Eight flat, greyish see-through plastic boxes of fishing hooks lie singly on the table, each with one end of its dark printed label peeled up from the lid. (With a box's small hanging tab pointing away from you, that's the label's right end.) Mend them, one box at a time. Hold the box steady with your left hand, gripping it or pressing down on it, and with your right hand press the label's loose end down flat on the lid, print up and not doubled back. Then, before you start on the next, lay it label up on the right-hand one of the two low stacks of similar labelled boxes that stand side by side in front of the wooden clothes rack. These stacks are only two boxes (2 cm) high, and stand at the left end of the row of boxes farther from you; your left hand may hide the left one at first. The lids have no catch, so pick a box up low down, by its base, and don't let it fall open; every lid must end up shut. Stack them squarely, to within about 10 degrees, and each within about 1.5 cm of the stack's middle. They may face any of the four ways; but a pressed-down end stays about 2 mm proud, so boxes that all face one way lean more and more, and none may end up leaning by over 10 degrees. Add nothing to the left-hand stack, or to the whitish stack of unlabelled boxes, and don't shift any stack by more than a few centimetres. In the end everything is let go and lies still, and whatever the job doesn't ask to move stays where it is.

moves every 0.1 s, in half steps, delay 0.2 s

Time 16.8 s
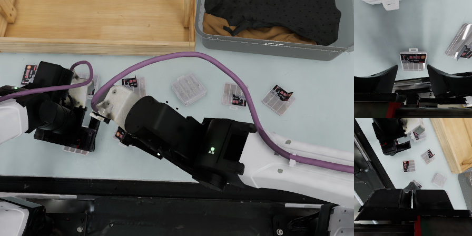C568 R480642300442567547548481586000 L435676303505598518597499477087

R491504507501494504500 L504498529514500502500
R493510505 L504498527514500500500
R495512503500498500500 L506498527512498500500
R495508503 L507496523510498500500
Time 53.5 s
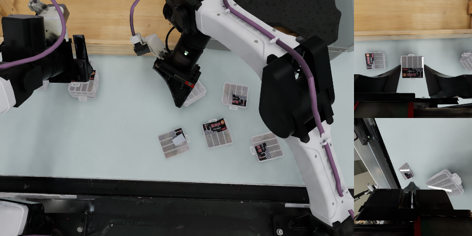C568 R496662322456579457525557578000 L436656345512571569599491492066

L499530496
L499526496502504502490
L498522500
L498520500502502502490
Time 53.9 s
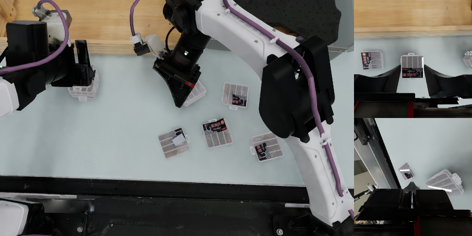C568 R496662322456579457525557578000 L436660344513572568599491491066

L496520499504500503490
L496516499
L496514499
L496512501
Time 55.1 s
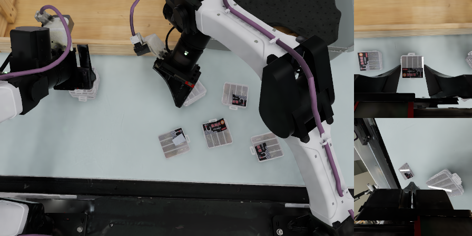C568 R496662322456579457525557578000 L436662344513571569599491491066

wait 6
L500506498
L500510498
L500508498498500500514
L502504500500500500505
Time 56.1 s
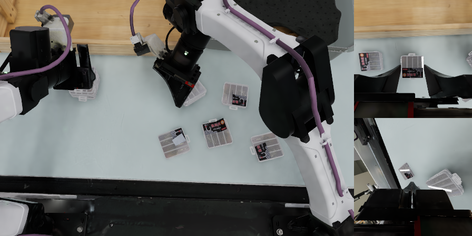C568 R496662322456579457525557578000 L436663344512572569599492491066

L501498504
hold
L502496502500500498511
L502492500500500498511
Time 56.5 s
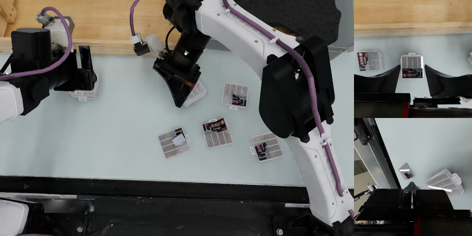C568 R496662322456579457525557578000 L436663344512572569599492491072

L502462502502500498511
L501432506504500499500
L503408509506500499500
L518414487506502499460
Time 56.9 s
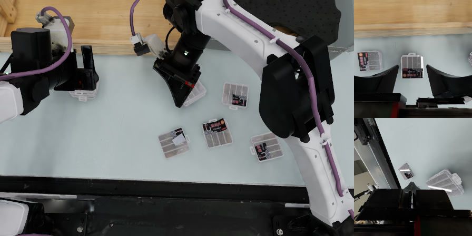C568 R496662322456579457525557578000 L436663344512572568599492491083

L535440455502506500460
L533476444496506501460
L550490439499516504460
L558496440503522505460
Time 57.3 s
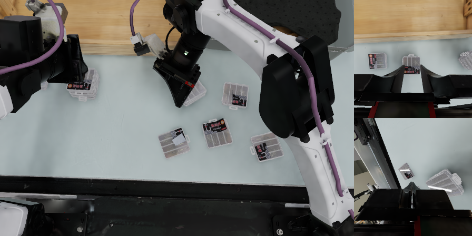C568 R496662322456579457525557578000 L439651343513568572599493488042

L570492436509528505475
L580480441516532504500
L577478443518532505500
L577482447518532505500
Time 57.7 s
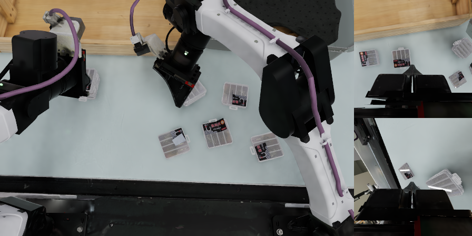C568 R496662322456579457525557578000 L448652333521567571597495476000

L575488445518530505500
L575490445518530503500
R499470494502500502500 L569492448516528502500
R496440489503500505500 L561490455516524502500
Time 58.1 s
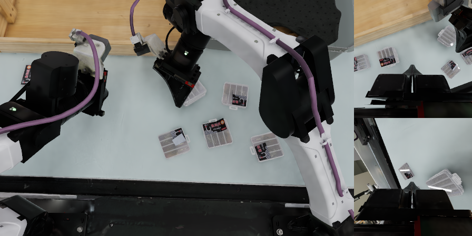C568 R496662322456579457525557578000 L460652324532563570591500459000

R496420487505500505500 L552490465514520500500
R489432478507500507500 L557492460516522500500
R485458465503500505500 L564494453516524500500
R485490453 L571502446516528502500
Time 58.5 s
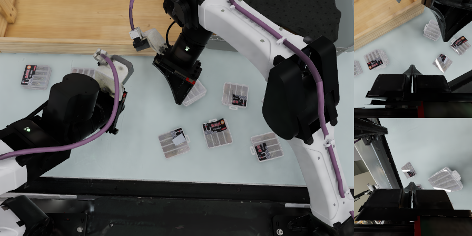C568 R496655322455579459524555580000 L468652318539561569586503448000

R479512448 L573510446516528504500
R479520463 L549508467512518504500
R479524466 L549512467512518504500
R478524470 L554514464514520502500
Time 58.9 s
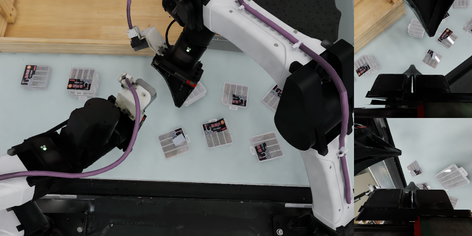C568 R496650316454579460525555580000 L478654309549558565576509436000

R481534467 L566522449516528502500
R476538470501500506500 L571528448516530502500
R476532482501500506500 L549516469512520500500
R479540491499500506500 L539518482512514498500
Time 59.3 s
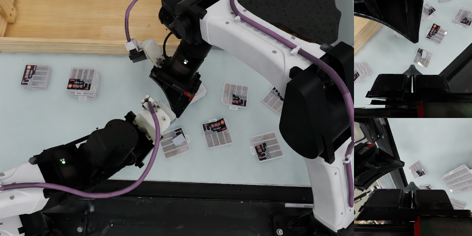C568 R495654311455579459525555579000 L488659301556557560565515426000

R482542495497500504500 L532520487511510496500
R487550490 L531528484509510495500
R490554486492498501500 L522524487507508497500
R490554486492498499500 L519506495507504493500
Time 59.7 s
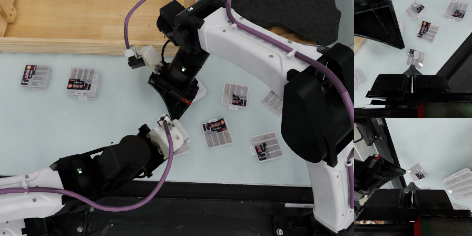C568 R494658311454579461525554580000 L492665298559556558560518422000

R490552486490498499500 L516496498507502493500
R490556484490498499500 L512498498505502495500
R492560483488498496500 L509502495
R495562481486498496500 L507506495
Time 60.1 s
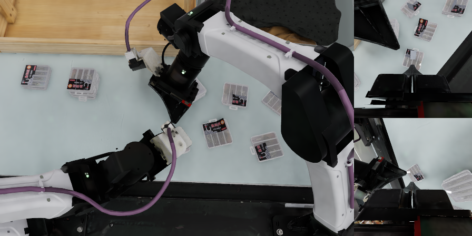C568 R494660311453580461525554580000 L493667298560554559559519422000

R496558485488498496500 L507506493500502498500
R500556490490498497500 L507508491499502496500
R498548490490498497500 L508506489
R498544490490498497500 L507502491
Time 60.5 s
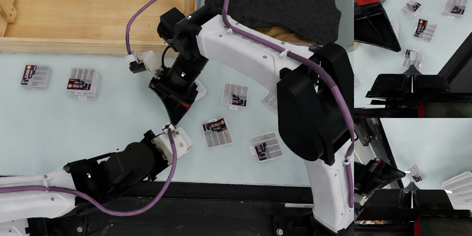C568 R494663311454579460526555580000 L494668298561553559559519422000

R498544486490496497500 L507500491
R498542488490496497500 L507500491
R498540488492496497500 L508500489
R498540488492496497500 L506502489
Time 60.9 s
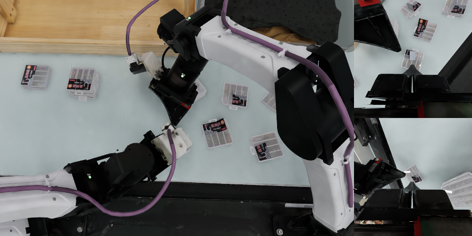C568 R494663311454579460526555580000 L494668298561553559560519422000

R498534490492498499500 L503502490
R498522490 L503502494
R497508491
R495500495
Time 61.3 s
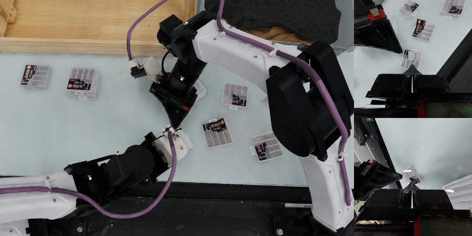C568 R494668310456579457527557578000 L494668297562553558559518421000

R496496497
R498496500
hold
hold
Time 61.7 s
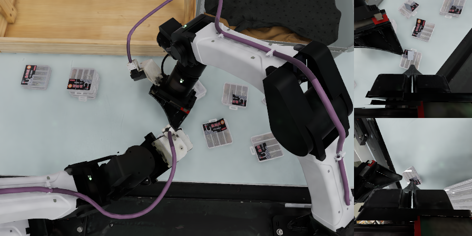C568 R494669309455578457526558578000 L494668297562553558559518421000

hold
R500504498 L502508500
R498512498 L502520498
R498518498 L497528495498502502500
R496522497 L489530490497502504500
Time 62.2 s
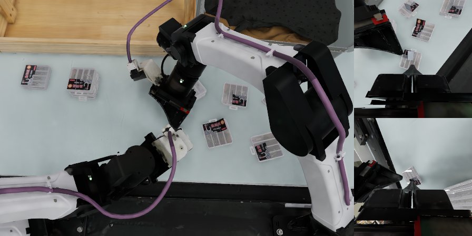C568 R494669309455578457526558578000 L495669297562553558559518421000

R496526499502500500500 L483522489497502504500
R498530500 L478528485495502507500
R498516500502500500500 L474534484492502513500
R496504501504500503500 L470542481489502517500
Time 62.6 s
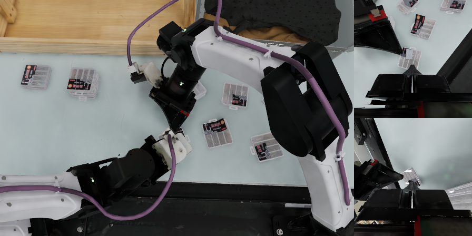C568 R493671309455578457525557578000 L494672297562553558559518421000

R499490496506500503500 L467548479489502521500
R500480488507500505500 L461554476487502522500
R503470482507500505500 L463550478489502521500
R502454484509502505500 L465548480489502521500
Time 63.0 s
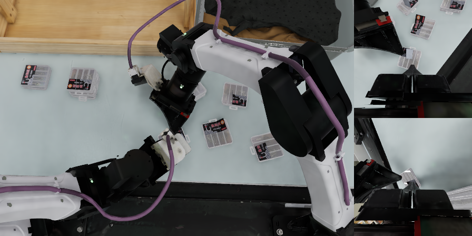C568 R494674307456578456525558578000 L494672296562552558559517421000

R502454484507502505500 L463550480489502523500
R507462483506504503500 L461554478486502524500
R509472479504504503500 L463550480489502523500
R511476477 L466546481489502521500
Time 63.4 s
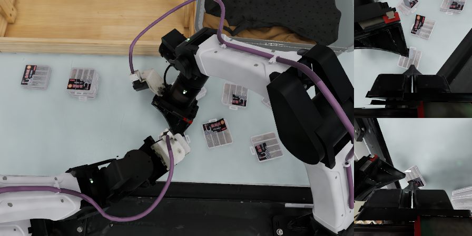C568 R495671304455578457523557579000 L494672296563552558559517421000

R507482483506504503500 L463550480489502523500
R501490490506504503500 L461554478487502522500
R502506500508502499500 L466546481489502521500
R507520507509502493500 L470538483491502517500
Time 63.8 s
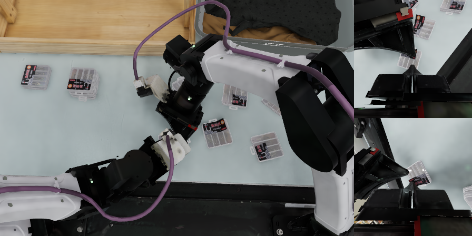C568 R498671300455578457523557579000 L494672296563552558559517421000

R514528514512500490500 L476532486492502515500
R522538517515500484500 L479524489494500511500
R504488513509502495500 L500486500497500506500
R487436504501504506500 L519450511500500498500
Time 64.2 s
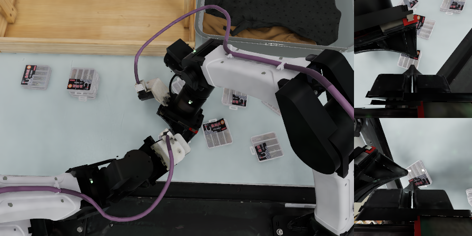C568 R498673300455579458523556580000 L494672296563552558559517421000

R497412520499504506500 L519438509
R507394535499504506500 L519430509
R521406550500502502500 L512446514491512503540
R537430552496502497500 L506466517482524511540
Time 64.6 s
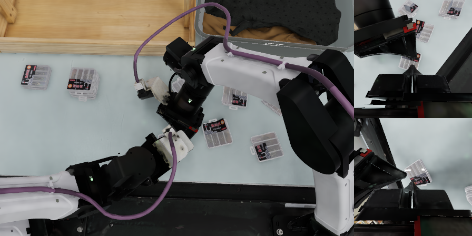C568 R498670301456579458524556580000 L496667297563551559559517421000

R549446554495502493500 L508488526473534518540
R549460552493502493500 L510500530466542521540
R551470554493500491500 L512524514462548525540
R552472556493500491500 L508546499460550526533
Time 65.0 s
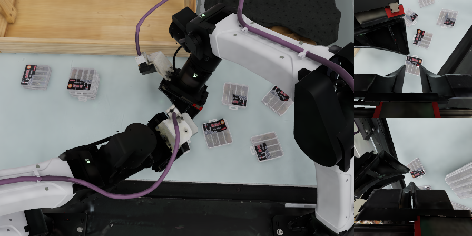C568 R500659310453579459523555580000 L498661302565556551555512417048

R542480541495500491500 L501542482469542520511
R543492537495500491500 L496542475480530511505
R542500531496498489500 L493534477489520504500
R539504536497498491500 L496532485494514499500
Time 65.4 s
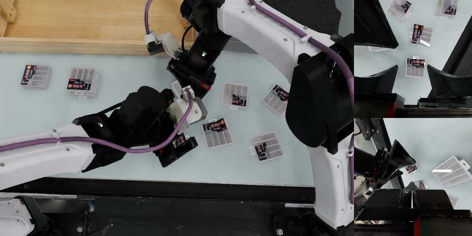C568 R504655318453578458523556579000 L499667305565569530540502408087

R536514530499500492500 L494530489496510499500
R532520517500500490500 L495522493498508500500
R525520510501500492500 L498510500500506498500
R521524505501500492500 L500504502501506496500
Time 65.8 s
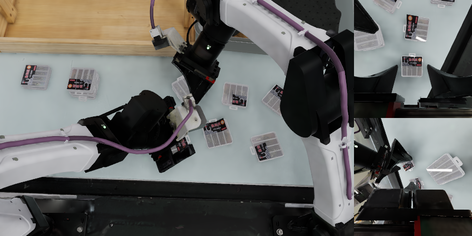C568 R506656322454577457523558578000 L498672302565572525536500407087

R519530505501500492500 L498506500
R519528509501502492500 L496508499
R513522510501502494500 L496510501498502500500
R509518507501504494500 L494512501500500502500
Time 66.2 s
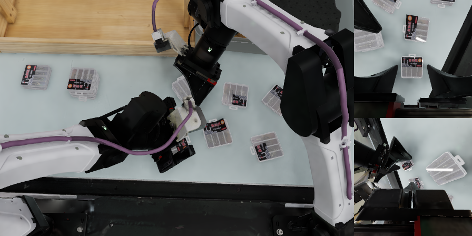C568 R507658322454577456523558578000 L499672302566571525535500406087

R509516505499504494500 L494510501
R510514503499504494500 L492508501
R509510505499504494500 L491506503
R512510504499504494500 L491504505
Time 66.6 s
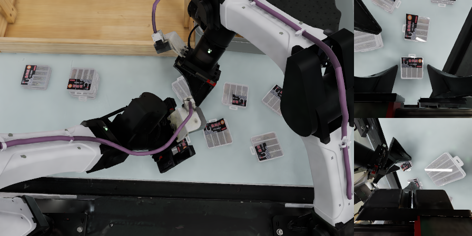C568 R507660322454577456522558579000 L499673303566570525535500406087

R512510504497504493500 L491506503
R512510504497504493500 L490506502
R510508503499504494500 L492506501
R510506503499502494500 L494504501
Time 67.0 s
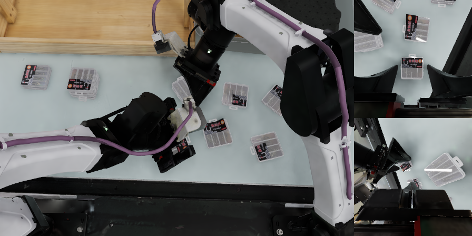C568 R507660322454577456522558579000 L499673303567570525535500406087

R510502503 L495502503
R510502503 L495502503
R508500503
R504498501
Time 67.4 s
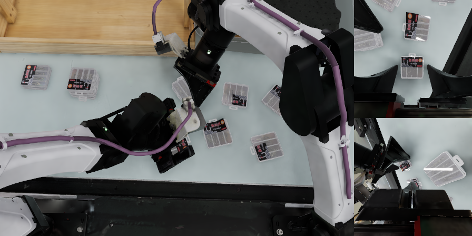C568 R508661322455578456524558578000 L498674303566571525535500406087

hold
R498496498
R498496498
R498496498
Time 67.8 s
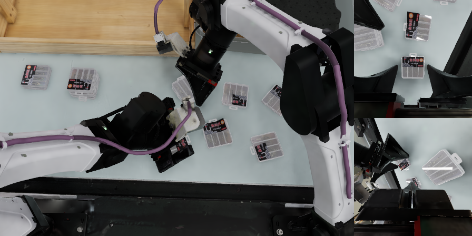C568 R509661323456579457525557578000 L498674303566571525535500406087

R498496500
R496498501
R496498501
R496498501
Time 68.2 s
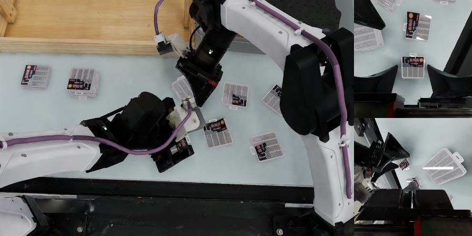C568 R509661322456578456525558578000 L498674303566571525535501406087

hold
hold
L500496498498500500466
L502494498498500498466
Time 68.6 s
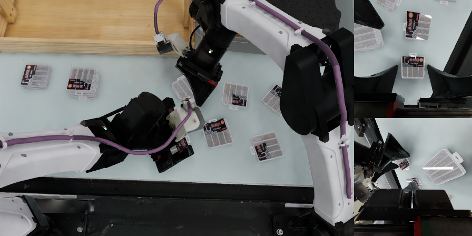C568 R509661322456578456525558578000 L498674303566571525535500406087

L502488500500500498475
L504482501500500498488
L509448505503500494488
L513414508503500492488
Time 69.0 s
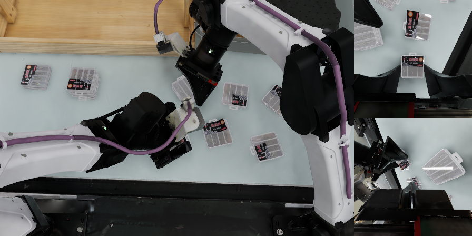C568 R509661322456578456525557578000 L498674303565571525535500406066

L504390513505504493490
L503370521508508487490
L485378530508514487490
L467398529505518491490
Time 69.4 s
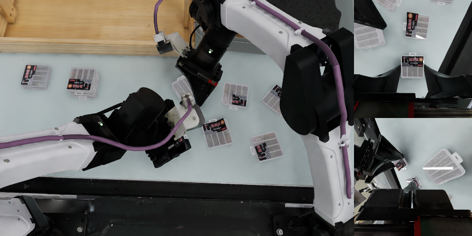C568 R509661322456578456525557578000 L497665304565572524535500406066

L453418529505520495490
L449426529505524495490
L449436529505526495490
L449442531505528493490
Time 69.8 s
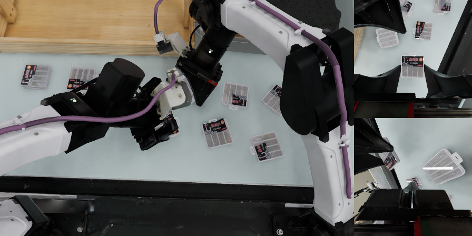C568 R509661322456578456525557578000 L490657309567571523533499405066

L449448531505528493490
L449456531503530490490
L451460531503530490490
L451464531501530490490
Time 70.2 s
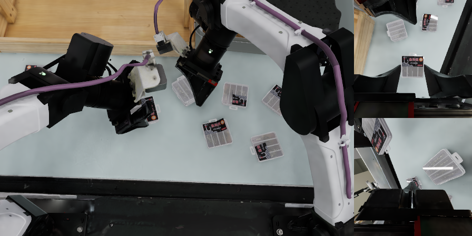C568 R509661322456578456525557578000 L477651317568571518526499403066

L451466529503530490490
L453464531504530488490
L451466531504530488490
L451470531504528488490
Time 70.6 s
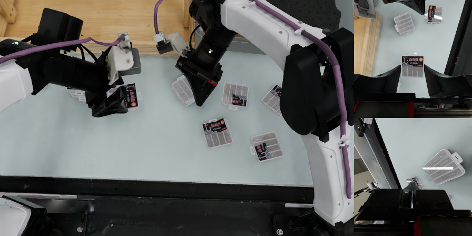C568 R509661322456578456525557578000 L468650323570571513519499402066

L449472531504528488490
L449474529504528488490
L451476529504526486490
L449478527502526486490
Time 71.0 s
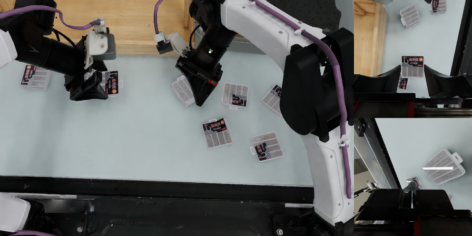C568 R509661322456578456525557578000 L455649332571570507510500400066

L450482525502524488490
L449486527501524490490
L455496519501520490490
L464502513500518490490
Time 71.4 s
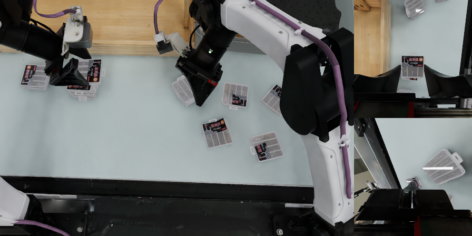C568 R509661322456578456525557578000 L445650340572569503502502400066

L479500503497514491490
L497502495497510491490
L507504491499506492490
L512506490499504494490
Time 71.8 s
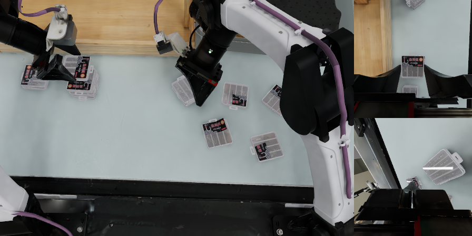C568 R509661322456578456525557578000 L438654344573568498495502400066

L512512490497502493490
L512514490497500493490
L511514492497500493490
L511512492497500493490
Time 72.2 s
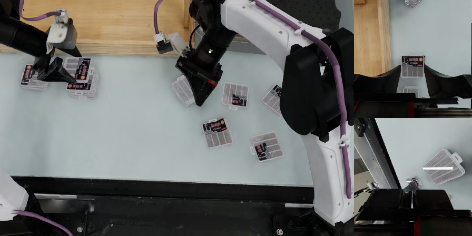C568 R509661323456578456525557578000 L437656343573568497493503400066

L507510493496500497490
L505510491494500499490
L506506489494500501490
L506504487492500499490
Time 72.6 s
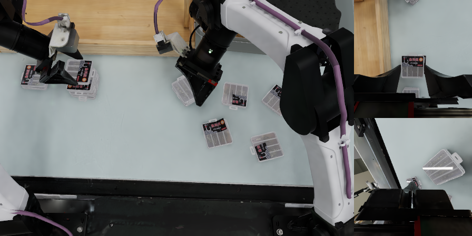C568 R509661323456578456525557578000 L438659344573568498493504400066

L506502485492500499490
L504500486492500499490
L506502485492500499490
L506502485492500499490
